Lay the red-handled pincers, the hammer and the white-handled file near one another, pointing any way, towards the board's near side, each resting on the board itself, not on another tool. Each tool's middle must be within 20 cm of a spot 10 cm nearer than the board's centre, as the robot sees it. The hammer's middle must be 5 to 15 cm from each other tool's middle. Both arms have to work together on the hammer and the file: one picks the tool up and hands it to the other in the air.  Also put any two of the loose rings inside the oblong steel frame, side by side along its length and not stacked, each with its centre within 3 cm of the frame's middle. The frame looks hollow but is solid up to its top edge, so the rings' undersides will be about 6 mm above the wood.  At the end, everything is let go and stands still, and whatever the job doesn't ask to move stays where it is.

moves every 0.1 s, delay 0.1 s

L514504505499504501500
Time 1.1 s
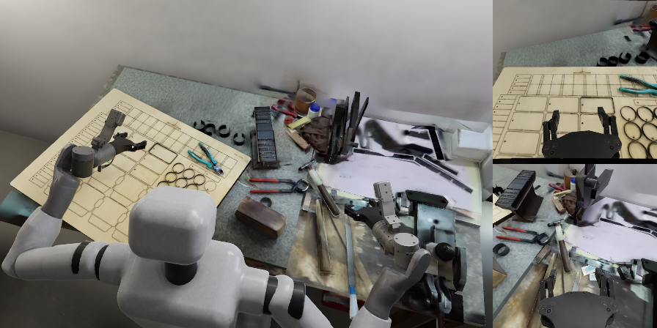C557 R584763384484557580598500519073e561766271 L401764448534557575591502458073e343756336

L527508511499507501500
L521506509499506501500e490472516
L521506509499506501500e492471518
L525508512498507503500
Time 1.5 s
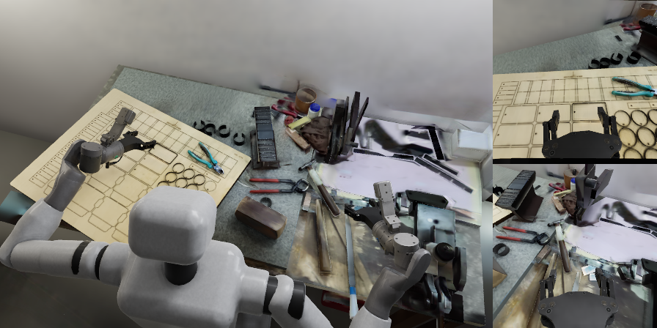C557 R584763384484557580598500519073e561766271 L410767452540558571587502450073e342750342

L533510513498508502500
L523503510500505501500
L523504509499506500500e508499520
L528507512498508501500e512499526
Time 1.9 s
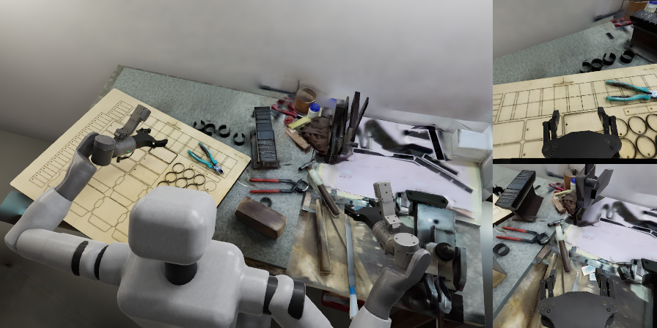C557 R584763384484557580598500519073e561766271 L421770455545560566581503442073e345750352

L533509514498509502500
L523505509499505501500
L523505509499505500494
L527507512499507501494e514496524
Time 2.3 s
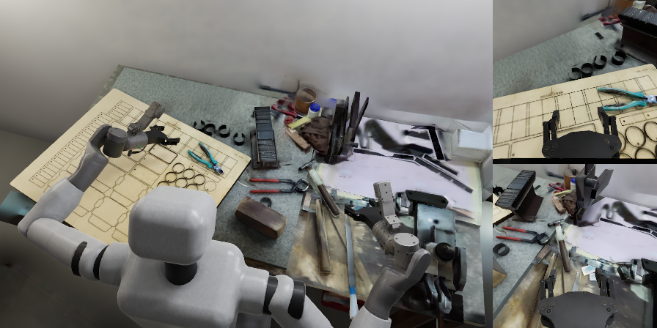C557 R584763384484557580598500519073e561766271 L430773459549562561576503435072e350750360

L534509513498509501500e518493528
L521505510499505501500
L522505510499505501500
L528508512499507502500
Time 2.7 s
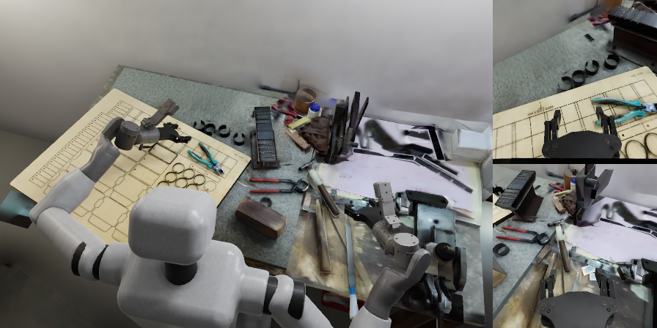C557 R584763384484557580598500519073e561766271 L441776464554564554569503428068e357749369

L535509513498509501500
L522505509499506501500e514490517
L520505510499505501500e514489517
L526507513499507502500
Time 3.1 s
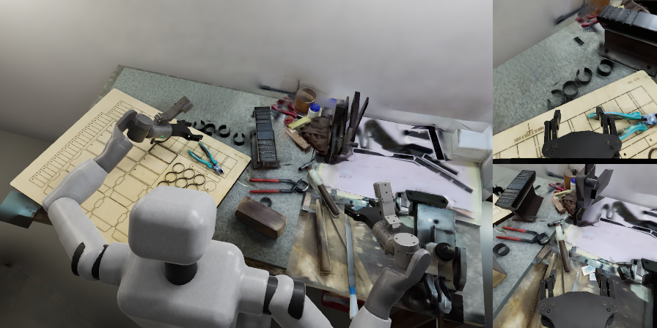C557 R584763384484557580598500519073e561766271 L451779468558566548562502421068e364748376

L533509514498509502500
L521505510499505501500
L520505510499505501494
L525507511498506501494
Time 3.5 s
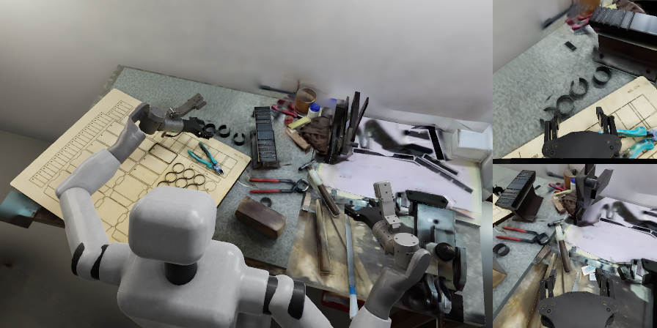C557 R584763384484557580598500519073e561766271 L461782472561568541554502416067e372744384

L528507511498507501500
L521506510499505501500
L510503507
L509503505500502501500
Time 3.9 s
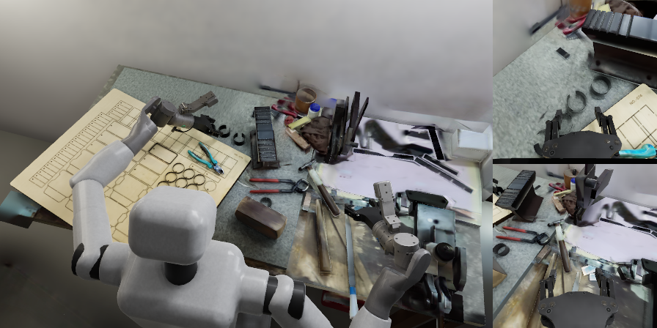C557 R584763384484557580598500519073e561766271 L471785476564569534547500412062e382741389

L510503505500503501500
L512503504499503501500
L508502505500502501500
L507502504500502500500
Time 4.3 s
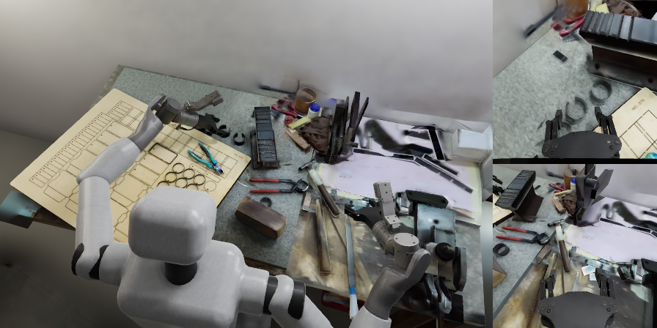C557 R584763384484557580598500519073e561766271 L475786477564570531544500410062e387740391

L506502503
L506502503500502501500
L507502503
L505501503
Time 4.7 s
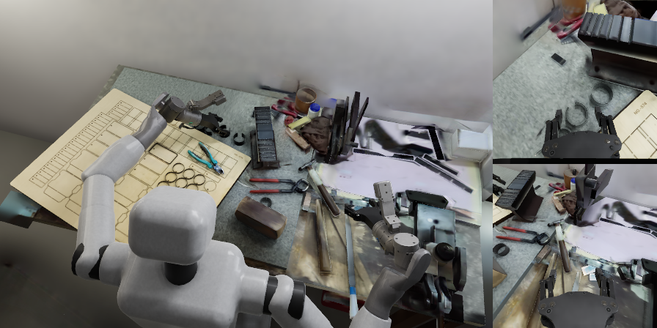C557 R584763384484557580598500519073e561766271 L477787478565570530541500409062e390739392

L502501501
hold
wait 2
L498508501499501500500
L496515501
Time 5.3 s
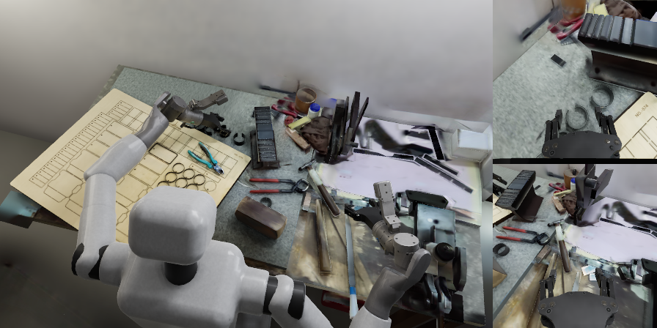C557 R584763384484557580598500519073e561766271 L478788479565570529540500408062e392739393

L495518500
L498518499
L498512500500500500460
L499506500500500500460
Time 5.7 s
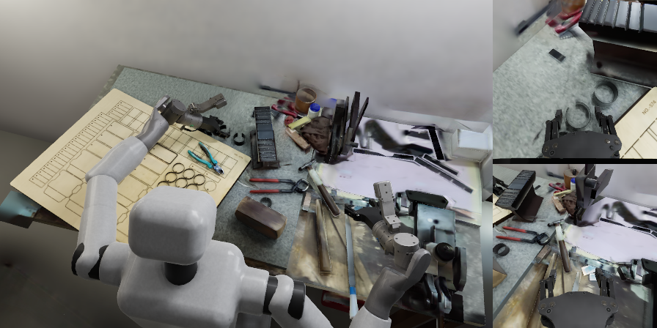C557 R584763384484557580598500519073e561766271 L477793479565570528540500408050e393740392

L499502500500500500460
L499502500499500500460
L499502499499500500460
L499502500500500501460
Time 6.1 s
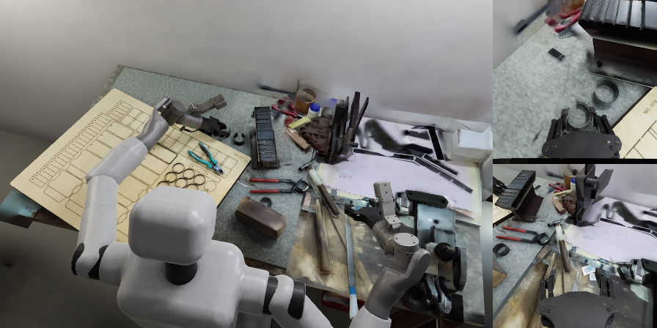C557 R584763384484557580598500519073e561766271 L477793479565570528540500408043e393740392

L499488500
L499474500
L491464495
L483463490
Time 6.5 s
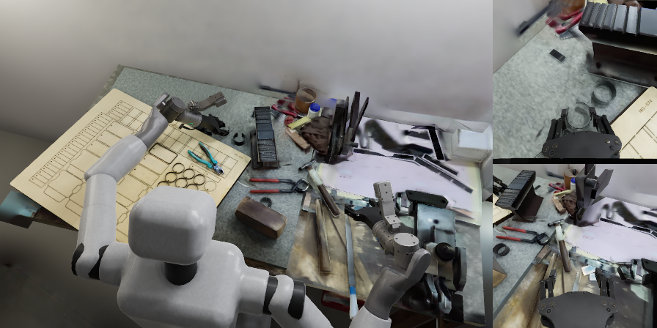C557 R584763384484557580598500519073e561766271 L476788478564572528540500408043e391739392

L473477486
L471489483
L468499482
L480499488
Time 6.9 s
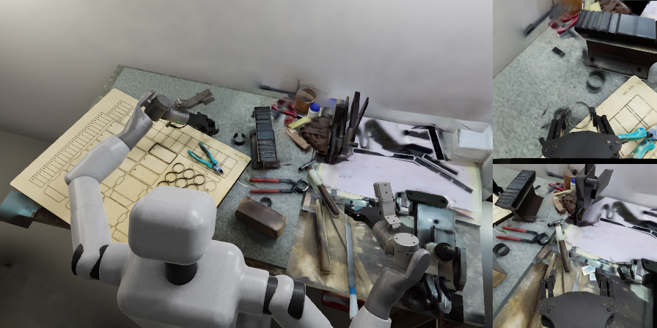C557 R584763384484557580598500519073e561766271 L465781473564571528540500408043e378737389

L480498488
L476497483
L467499482
L479499488
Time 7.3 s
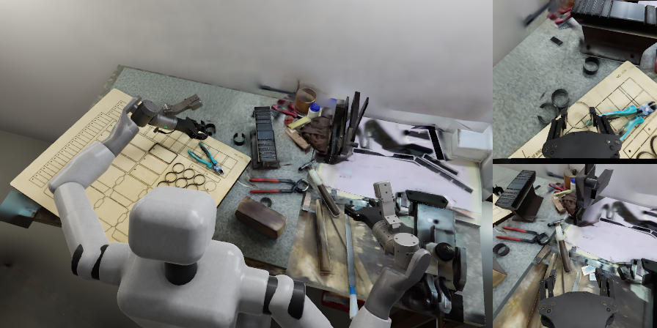C557 R584763384484557580598500519073e561766271 L455781467564571528540500408043e368738383

L480498488
L476497483
L467498482
L479498488
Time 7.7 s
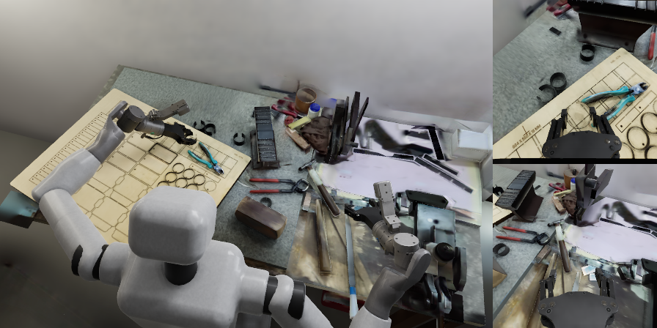C557 R584763384484557580598500519073e561766271 L443781460564571528540500408043e358737376

L480498488
L478497485
L473498486e482499479
L479498487e486500482
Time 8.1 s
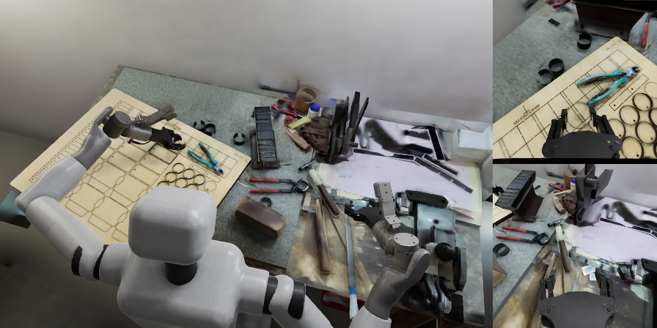C557 R584763384484557580598500519073e561766271 L434781455564571528540500408043e351736369

L489498493
L491498494
L491498494
L490498494
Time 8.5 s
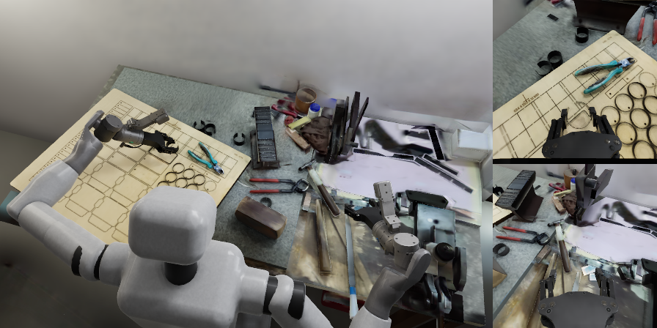C557 R584763384484557580598500519073e561766271 L429782452564571528540500408043e347735365

L493498495
L494497496
L494498496
L494497496
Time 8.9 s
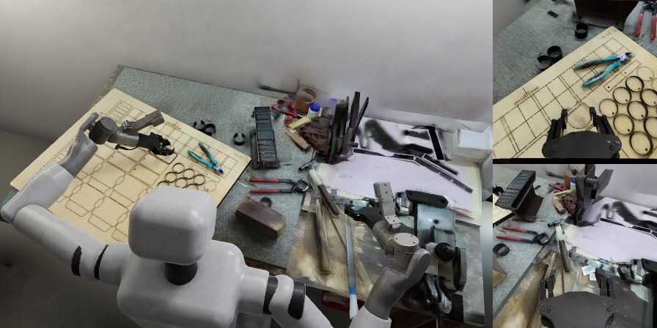C557 R584763384484557580598500519073e561766271 L427782450564571528540500408043e345734362

L494498496
L496497497
L499498498
L501497500
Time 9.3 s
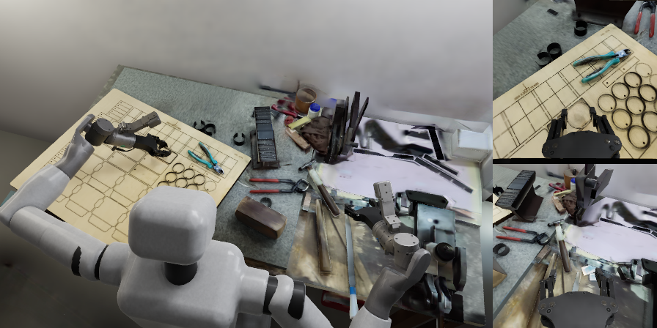C557 R584763384484557580598500519073e561766271 L424782449564571528540500408043e344733360

L501497500
L501497500
L501497501
L501498500
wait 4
L501505500
L503511499
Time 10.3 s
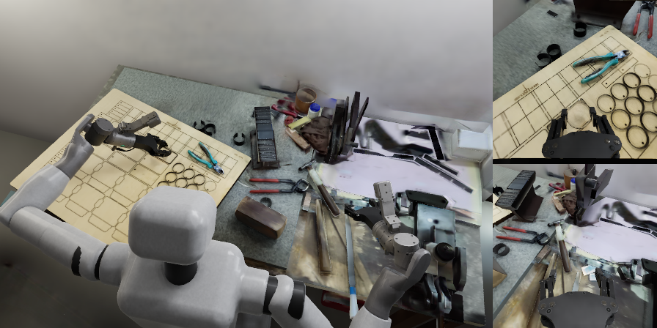C557 R584763384484557580598500519073e561766271 L425781449565571528540500408043e344734360

L502514499
L502513498
L501511499
L500510499
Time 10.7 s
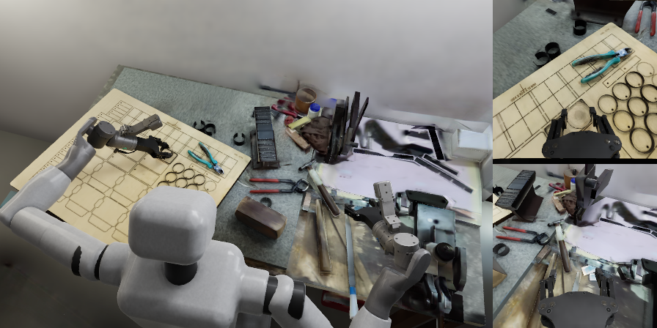C557 R584763384484557580598500519073e561766271 L425785449565571528540500408043e344734360

L500507499500499500516
L499504499500499500516
L499503499499500500513
L499502500
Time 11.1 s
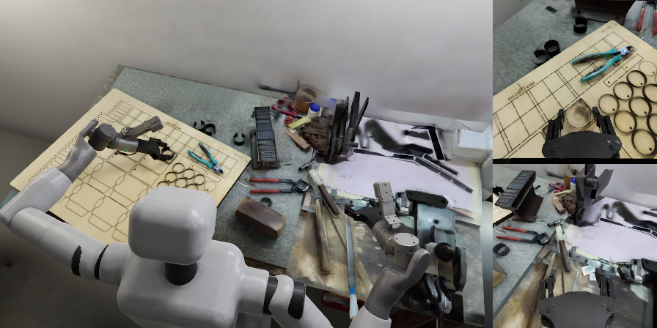C557 R584763384484557580598500519073e561766271 L426786449565570529540500408055e344735360

hold
hold
hold
L501487500
L501474500
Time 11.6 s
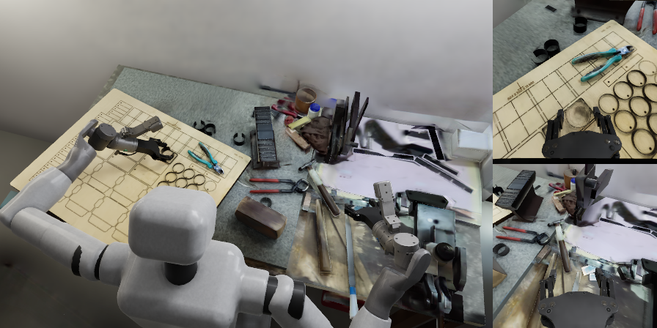C557 R584763384484557580598500519073e561766271 L425786448565571528540499408056e344735360

L515473505
L527481510
L526489508
L525496509
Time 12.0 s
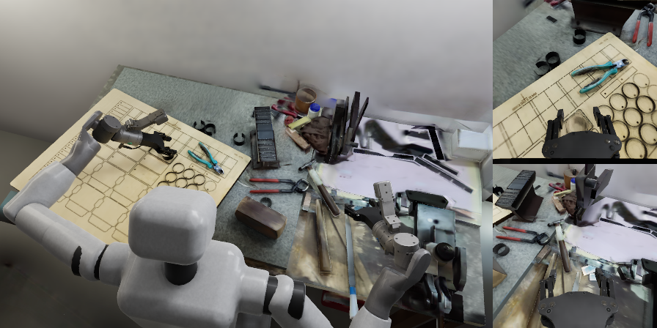C557 R584763384484557580598500519073e561766271 L433778450565571528540499408056e348735365

L529502511
L536504510
L535504510
L535505510
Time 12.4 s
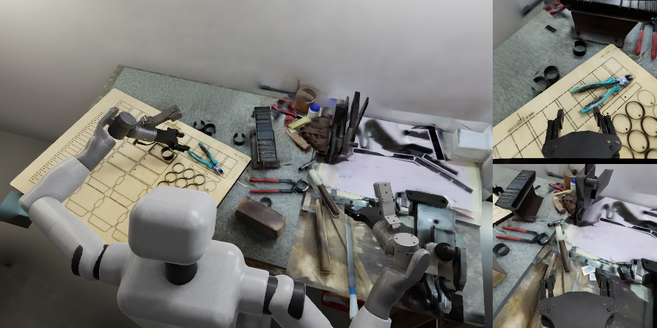C557 R584763384484557580598500519073e561766271 L446779455565571528540500408056e356739373

L535505511
L535505510
L535505511
L534505510
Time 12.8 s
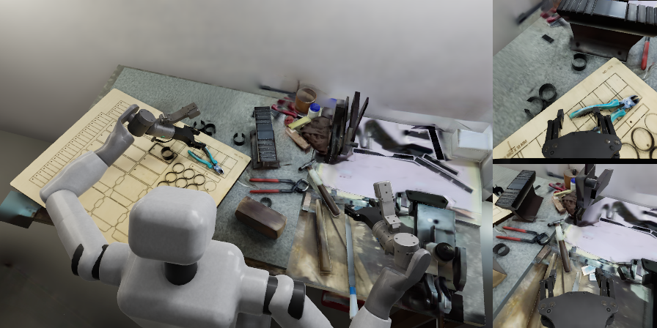C557 R584763384484557580598500519073e561766271 L458781459565571528540500408057e364741380

L534505510
L535505511
L535505511
L534505511
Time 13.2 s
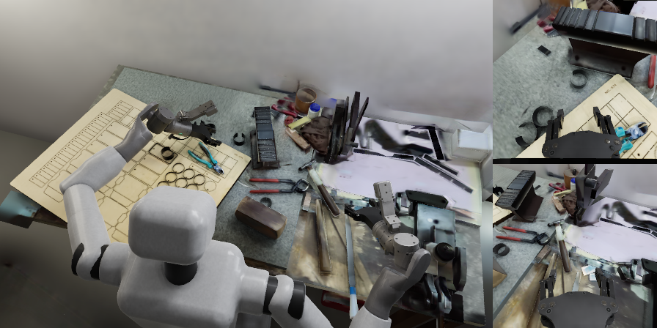C557 R584763384484557580598500519073e561766271 L472783463565571528540500408057e376743386

L531505510
L526504508
L521503507
L512502504
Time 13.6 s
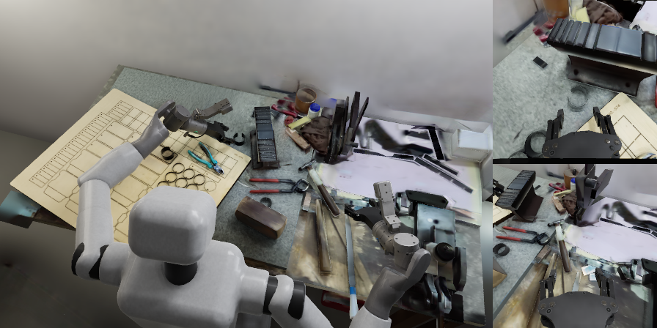C557 R584763384484557580598500519073e561766271 L485785467565571528540500408057e387743390

L509501504
L509502505
L511501503
L509501502
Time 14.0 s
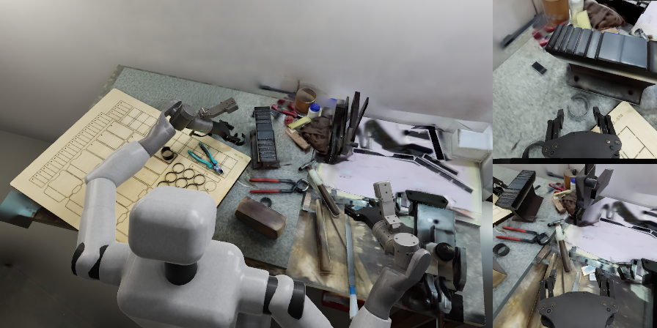C557 R584763384484557580598500519073e561766271 L489786468565571528540499408057e392743391

L507501503
L507501503
L507501503
L507501503
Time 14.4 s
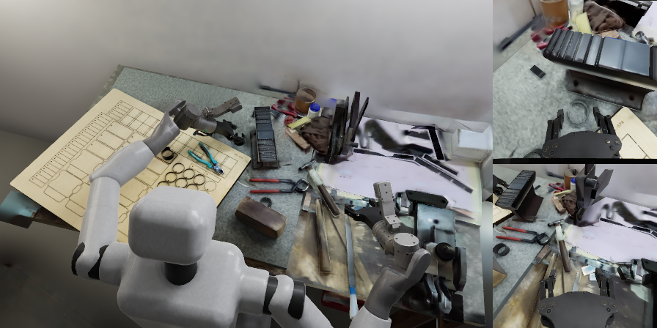C557 R584763384484557580598500519073e561766271 L491786469565571528540500408057e394743392

L504501502
hold
hold
hold
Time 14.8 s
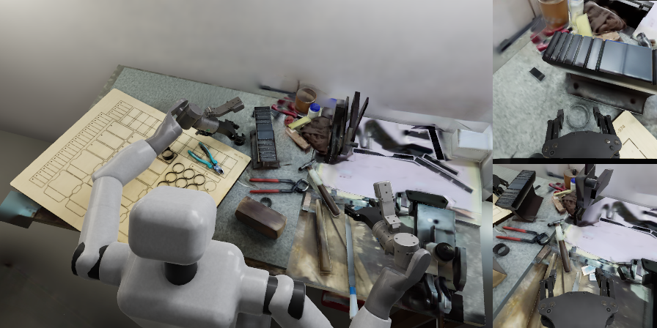C557 R584763384484557580598500519073e561766271 L492786470565571528540500408057e396743392

hold
L498508499
L496517498
L496522498500499500500
L497520498
L499511498500500500460
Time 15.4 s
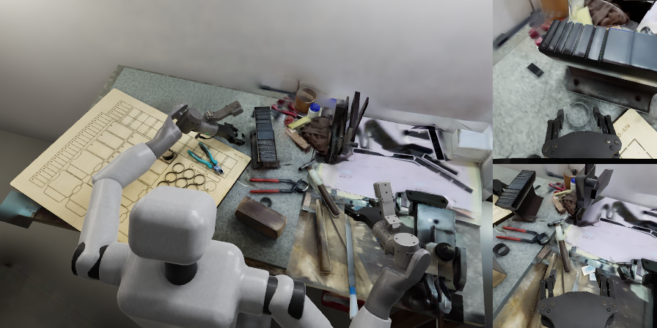C557 R584763384484557580598500519073e561766271 L492792469565570529541500409057e395745391

L499505500500500501460
L499501500500500500460
L499501500500500500460
L499501500500500500460
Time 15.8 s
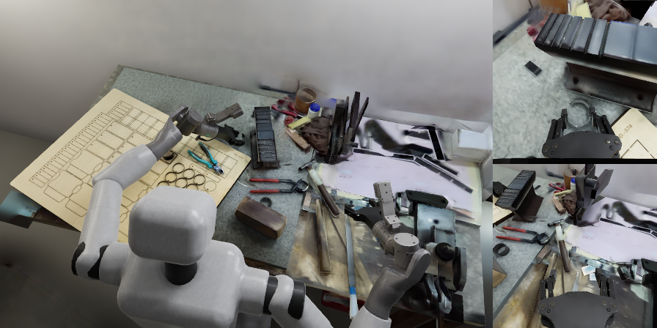C557 R584763384484557580598500519073e561766271 L492793469565570529541500409043e395746391

L500501499500500500460
L500488499
L499475500
L492465500
L484463499501501499490
